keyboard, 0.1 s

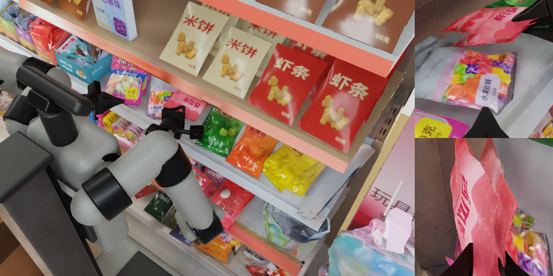R -80 998 955, 35 21 91, -8 98 -19, 16. L -279 973 970, 94 21 27, 19 34 -92, 0. Camera 1365, 0 77 64, 100 0 0

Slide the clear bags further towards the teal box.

R> r1 z34
